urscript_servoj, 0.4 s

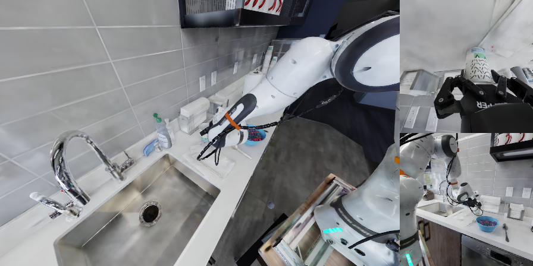R joints 20 30 2 -125 33 199 -22, 669 169 79, 64 8 -76, -13 99 -1, 80. Camera 158 511 596, 66 -38 -65, -52 -85 -3
servoj([0.3455, 0.5286, 0.0328, -2.1840, 0.5713, 3.4775, -0.3843])
rq_move(24)

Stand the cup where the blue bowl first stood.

servoj([0.4446, 0.4482, -0.0692, -2.2031, 0.6149, 3.3956, -0.3929])
